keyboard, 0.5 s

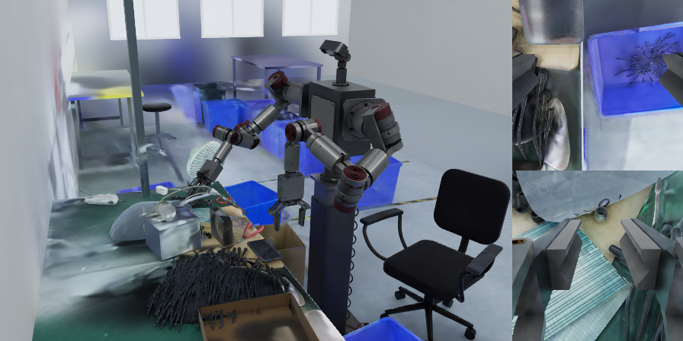R -286 794 1794, -51 66 -55, -73 1 69, 29. L 115 729 1406, -1 100 2, 93 0 38, 82. Camera 853, 0 34 94, 100 0 0

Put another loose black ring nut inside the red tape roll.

R> a24 f20 s20 e1
